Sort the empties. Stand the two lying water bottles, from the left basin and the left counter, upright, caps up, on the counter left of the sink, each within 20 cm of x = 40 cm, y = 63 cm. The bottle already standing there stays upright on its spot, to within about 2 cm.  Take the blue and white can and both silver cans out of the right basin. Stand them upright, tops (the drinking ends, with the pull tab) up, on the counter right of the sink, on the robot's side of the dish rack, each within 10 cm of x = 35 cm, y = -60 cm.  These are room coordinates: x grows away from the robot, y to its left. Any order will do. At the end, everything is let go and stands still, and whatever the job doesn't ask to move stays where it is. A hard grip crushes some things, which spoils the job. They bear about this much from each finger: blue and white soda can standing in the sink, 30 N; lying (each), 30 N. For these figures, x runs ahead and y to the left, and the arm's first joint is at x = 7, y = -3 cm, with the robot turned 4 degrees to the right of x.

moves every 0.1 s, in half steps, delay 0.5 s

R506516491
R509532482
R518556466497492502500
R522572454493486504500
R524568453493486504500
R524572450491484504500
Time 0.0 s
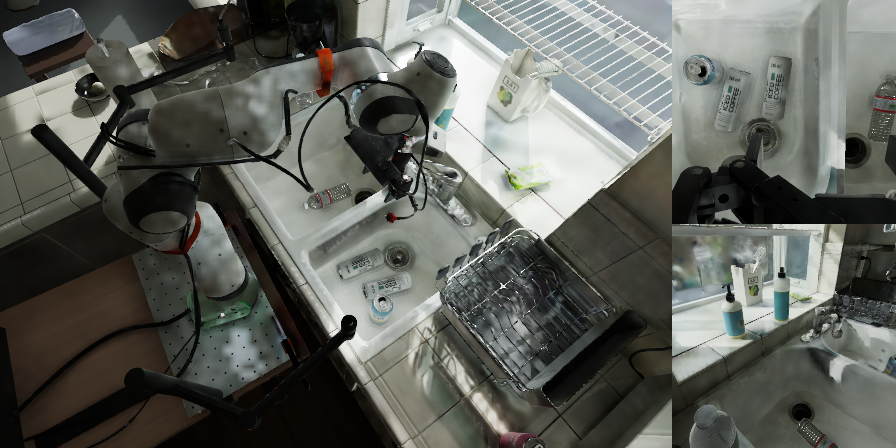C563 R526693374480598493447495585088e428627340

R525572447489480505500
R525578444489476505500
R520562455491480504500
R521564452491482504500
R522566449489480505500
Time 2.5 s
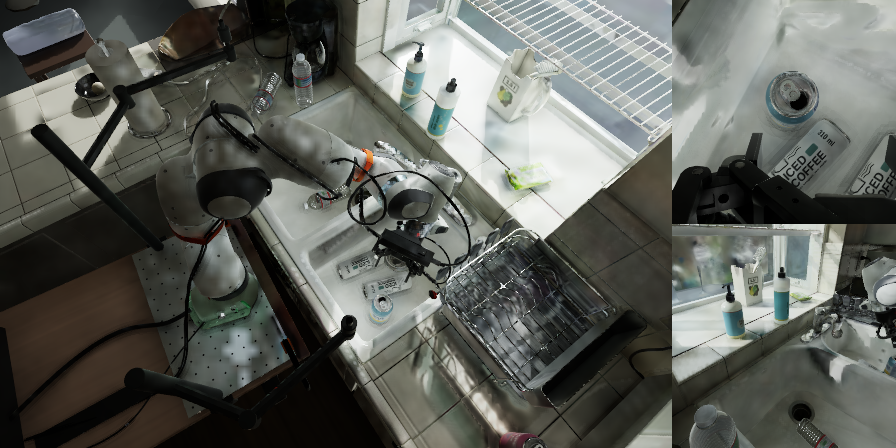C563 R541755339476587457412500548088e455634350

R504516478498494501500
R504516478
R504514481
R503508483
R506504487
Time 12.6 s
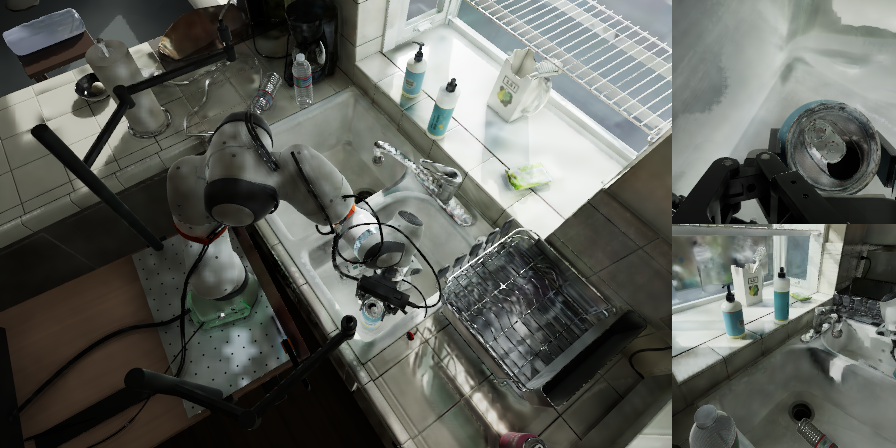C563 R529776318479586454410502544064e459635347

R482492512504498507500
R486492512503500505500
R489492509
R493494504
R496498501
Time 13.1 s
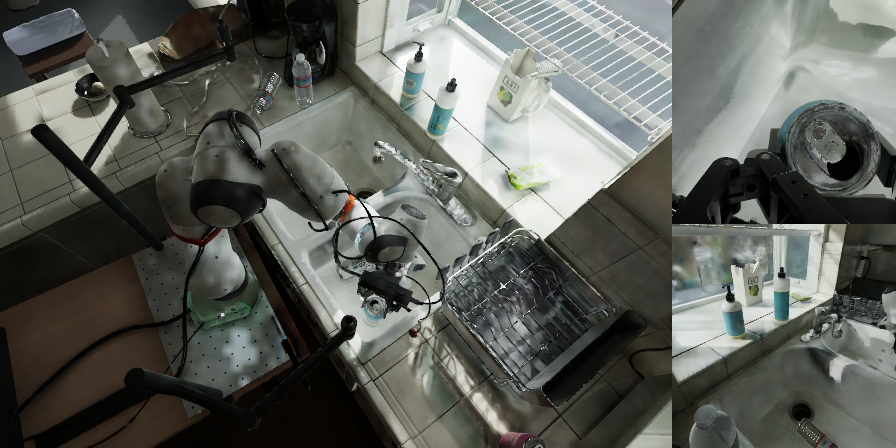C563 R530771318480586453410503544064e455633346

R497500499
R496502498
R499502498
hold
hold
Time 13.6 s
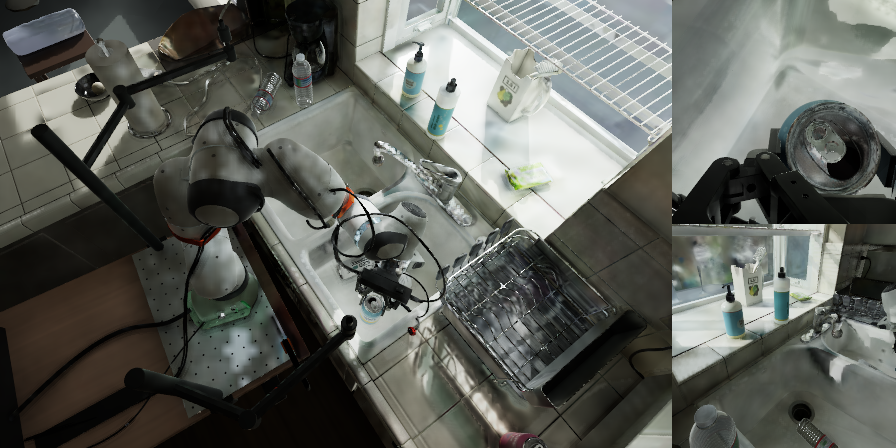C563 R528769320478586455410500543064e454633346

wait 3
R502484499
R503464501
R503430501503500501500
R506402501
R507370496506500501500
R507350493507500503500
R513342479507500503500
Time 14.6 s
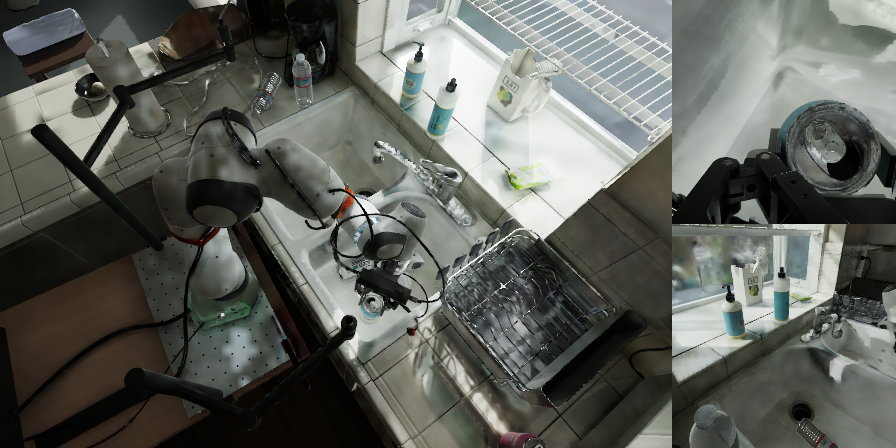C563 R528769320478586455410500544064e451632345

R519342468507500503500
R534362446
R548382432
R564402412
R578414397
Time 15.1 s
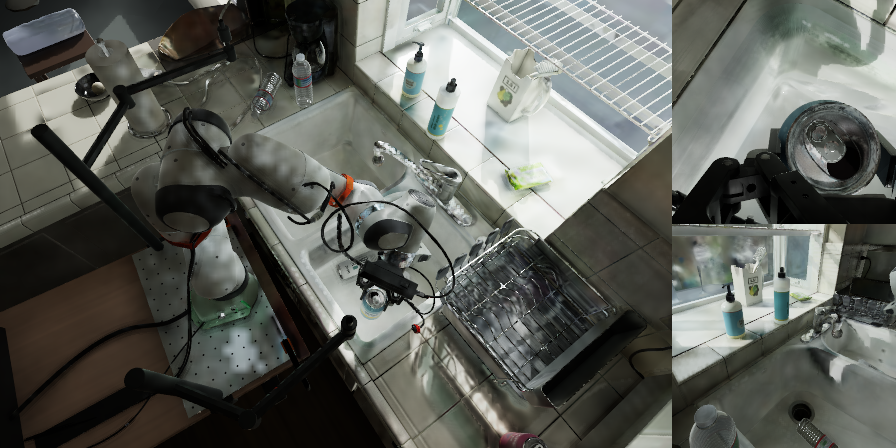C563 R528750319476587457410498544064e442629342

R585422390
R591428388493502504500
R587452396493502504500
R584472406494500506500
R578488412494500506500
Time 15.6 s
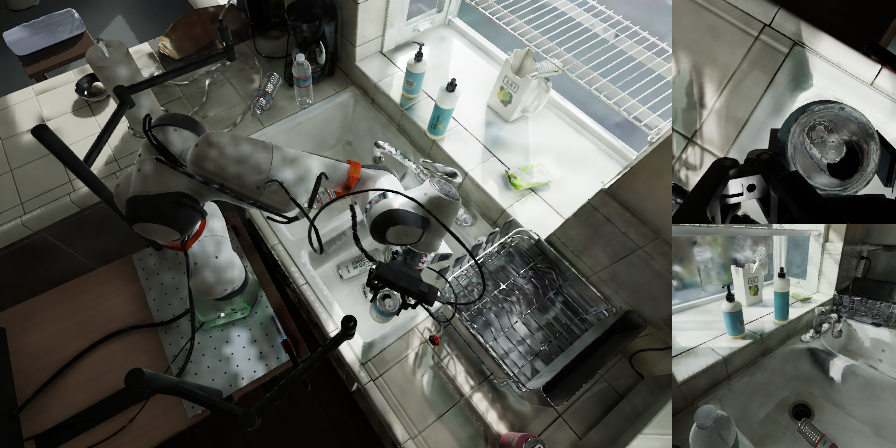C563 R534723306478589460410497544064e436628338

R575500411494500506500
R577508410493500504500
R577516407492500503500
R570516424494500502500
R570522424494500502500
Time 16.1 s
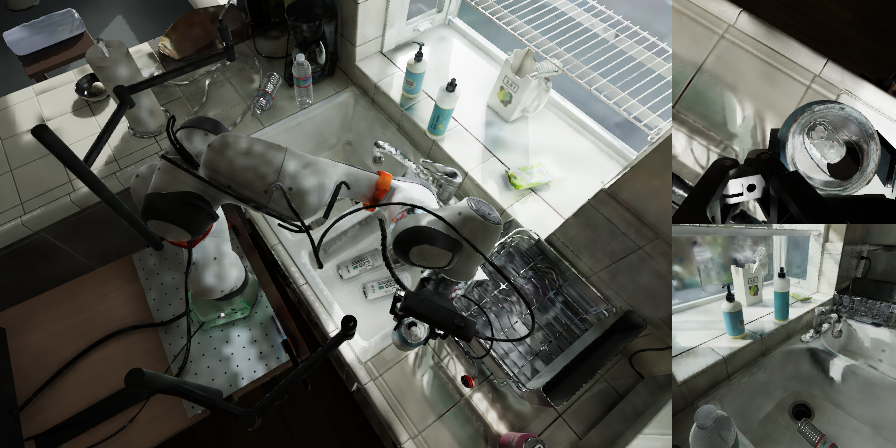C563 R546712287478589460410497544064e445630338

R573524422493498500500
R578528412494498499500
R568526426494498499500
R568532421494498499500
R569536420493498500500
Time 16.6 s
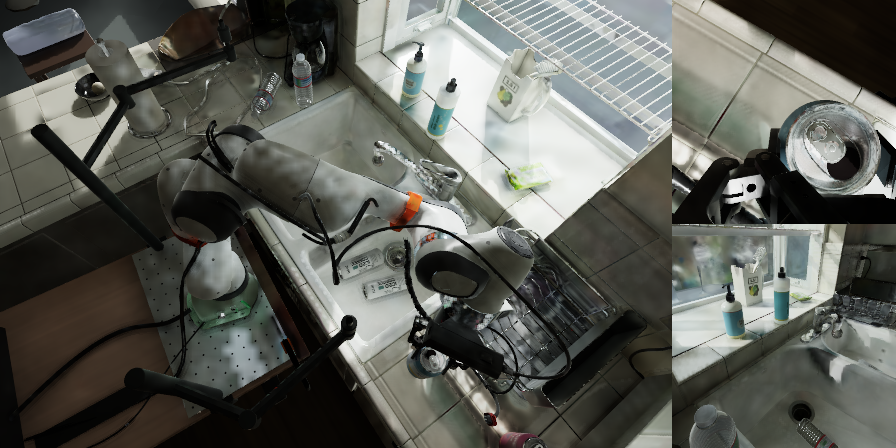C563 R552713274476588459410497544064e456634339

R574540412493498500500
R565536428494498502500
R561546430
R560550436
R558552439494498499500
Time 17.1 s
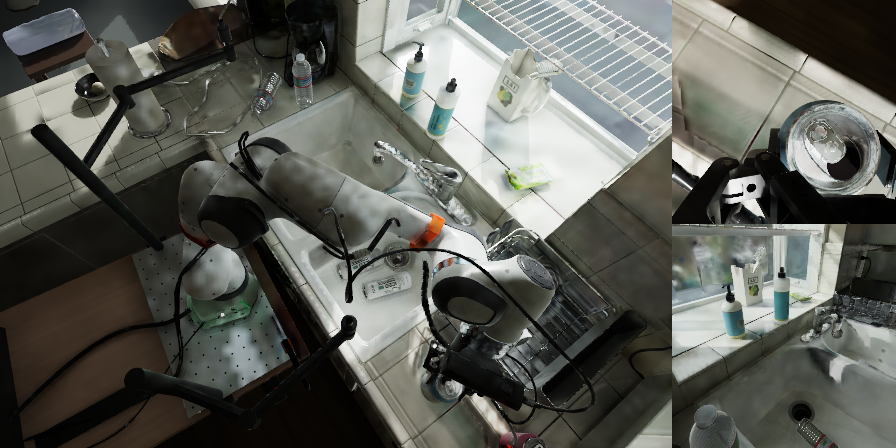C563 R560716262477588458410498544064e466639337

R550544452
R542546465
R534546475
R530546480
R528542481
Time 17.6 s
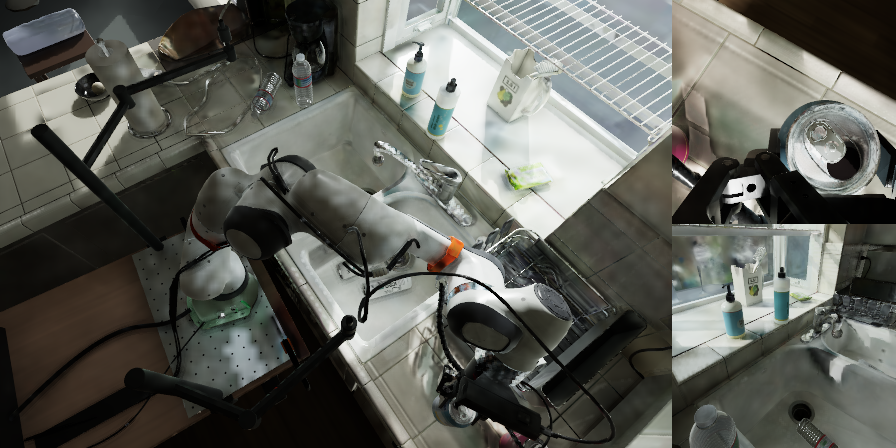C563 R566721251477587457410498544064e475646334

R526540485
R524538486
R524536489
R522538490
R521540488
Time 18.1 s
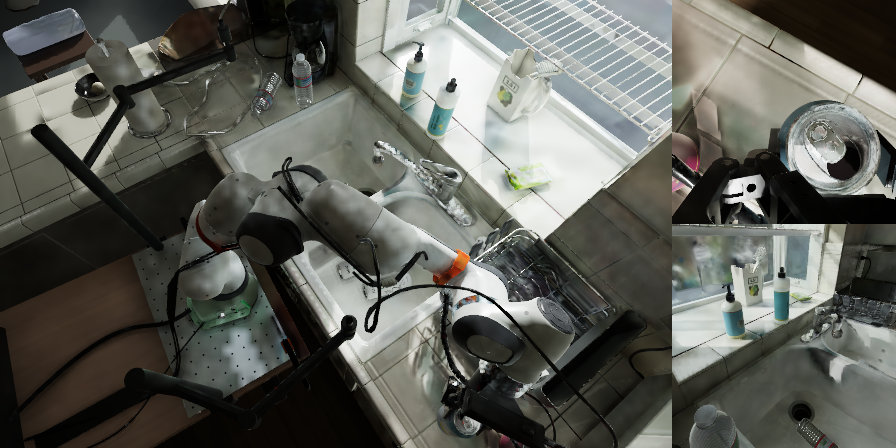C563 R569727247477586455410499544064e480650333

R519538489
R518534491
R518530491
R517528493
R517526493
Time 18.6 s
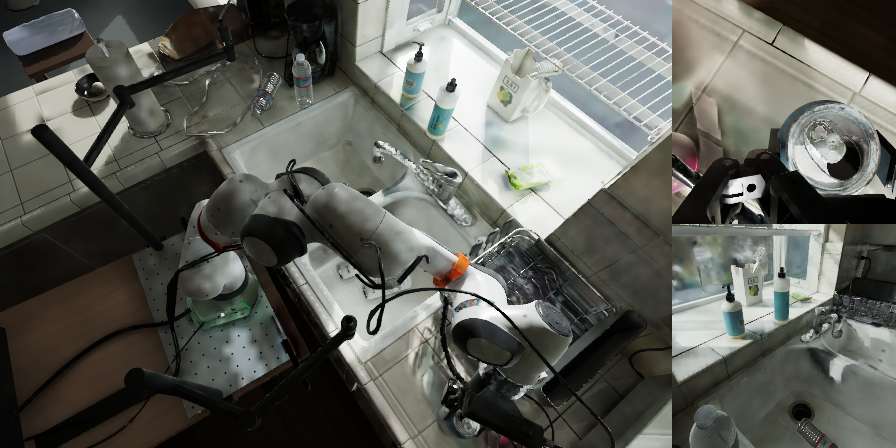C563 R570730247477586455410499544064e481651333

R517526493
R514524493
R511516495
R508506497
R507498500
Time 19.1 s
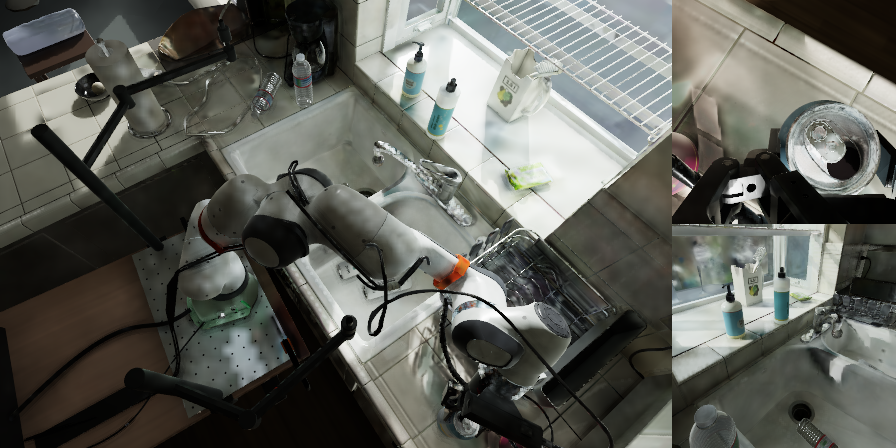C563 R570731246477586455410499544064e482652333

R506494501
R503494501
hold
hold
R496500501
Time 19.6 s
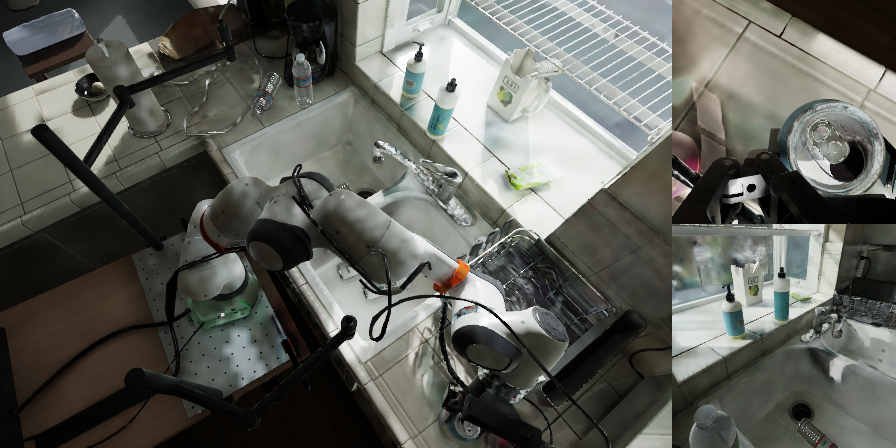C563 R572735245478586455410499543064e483653332

R496500501
R496500501
hold
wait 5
R500498500500500500524
R500498500500500500524
